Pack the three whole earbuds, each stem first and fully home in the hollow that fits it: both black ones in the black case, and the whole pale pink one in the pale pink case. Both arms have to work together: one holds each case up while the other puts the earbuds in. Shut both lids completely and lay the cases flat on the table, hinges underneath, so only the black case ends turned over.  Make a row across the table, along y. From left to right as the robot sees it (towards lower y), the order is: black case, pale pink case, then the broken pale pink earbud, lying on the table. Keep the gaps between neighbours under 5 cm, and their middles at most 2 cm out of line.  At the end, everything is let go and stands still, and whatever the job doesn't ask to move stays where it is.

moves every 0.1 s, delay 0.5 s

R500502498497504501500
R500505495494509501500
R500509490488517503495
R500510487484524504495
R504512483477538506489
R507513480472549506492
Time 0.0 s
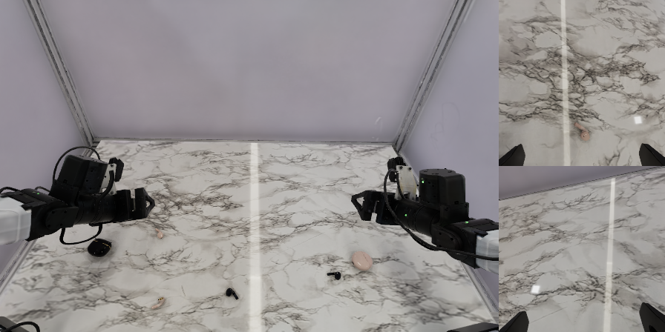C541 R576637372469552580594528518094 L435643370527570566595470494095

R510519475466558506489
R516527469462563505493
R520530463461566504493
R521529458461566503500
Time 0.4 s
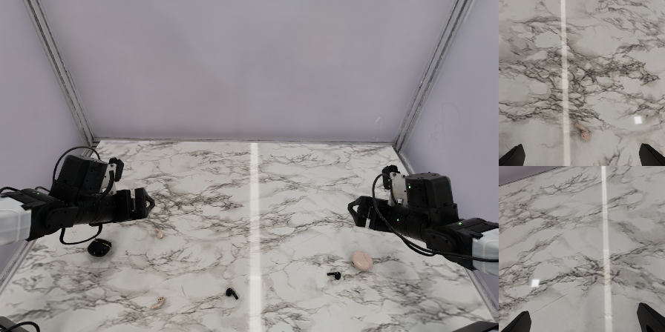C541 R573642367478563574595531502087 L435643370527570566595470494095

R518523459466558502500
R515517461470550501500
R511511466477538502500
R507506472481530502500
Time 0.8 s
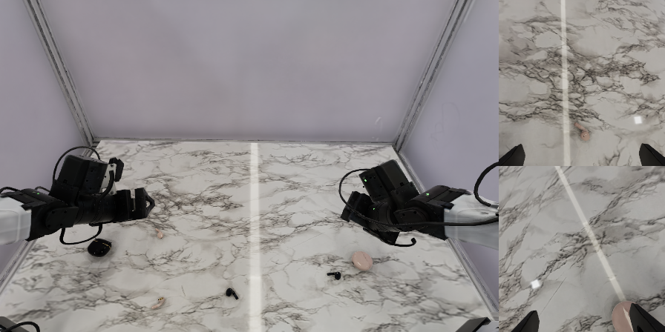C541 R571648362504586552581527448075 L435643370527570566595470494095

R507502480488521501500
R506498486492514499500
R506497491495509499500
R505496493496506498500
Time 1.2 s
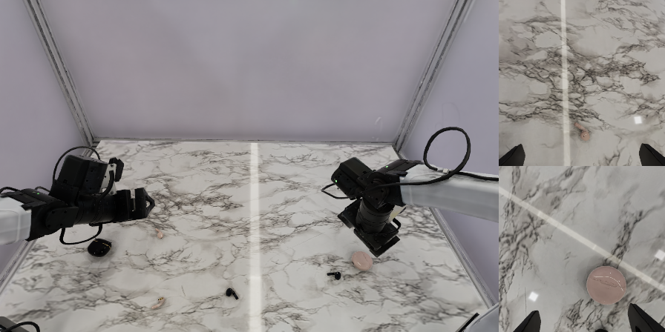C541 R573655354519596518547508412074 L435643370527570566595470494095

R505496495497504498500
R505496496497504498500
R505497497497503498500
R504498497498502498500
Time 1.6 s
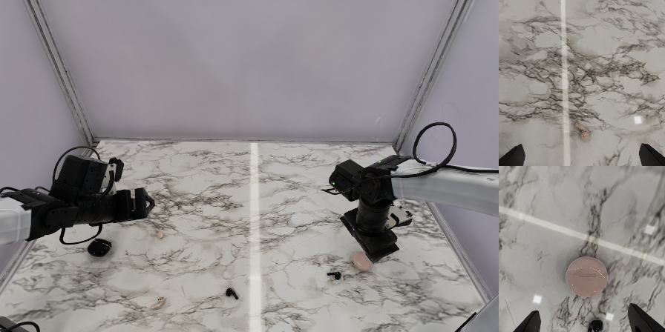C541 R573656350519598508533501406074 L435643370527570566595470494095

R503500497
R502500498
hold
hold
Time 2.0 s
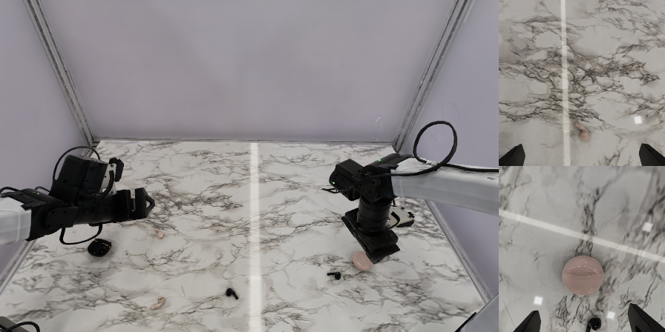C541 R574656350520598506530500405074 L435643370527570566595470494095

hold
R500503502
R500506503500501500500
R499513504500502500500
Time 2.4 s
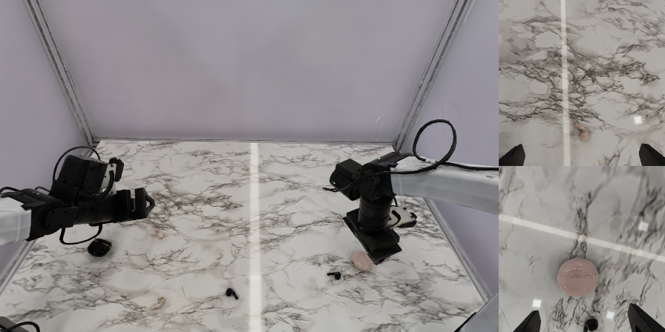C541 R574655349521598504529498404074 L435643370527570566595470494095

R499520506501504500500
R498527507501504500500
R499531506501504500500
R500531504501503501500
R500530504502503501500
R500527503502502501500
R499525503
